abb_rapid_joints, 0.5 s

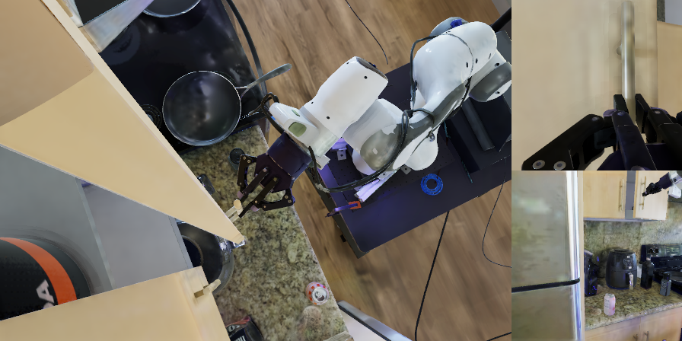R joints 19 -36 -13 -115 14 148 -26, 530 35 669, 89 31 -34, -34 94 -1, 13. Camera 540 116 1469, -8 -17 -98, -90 44 0
MoveAbsJ [18.8,-36.4,-12.9,-114.5,14.3,147.7,-25.6], vmax, fine, tool0;
g_MoveTo 13.2;

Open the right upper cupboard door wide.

MoveAbsJ [22.7,-49.4,-19.1,-119.5,16.4,138.4,-33.4], vmax, fine, tool0;
g_MoveTo 0.0;
